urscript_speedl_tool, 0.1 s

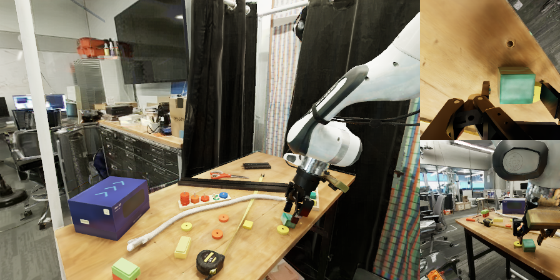R 258 434 614, -32 95 -4, 0 -5 -100, 59. Camera 470, -1 25 97, 100 3 0

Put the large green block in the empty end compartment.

speedl(in_tool([-0.001, 0.000, 0.004, 0.00, 0.00, 0.00]), a=5)
rq_move(75)
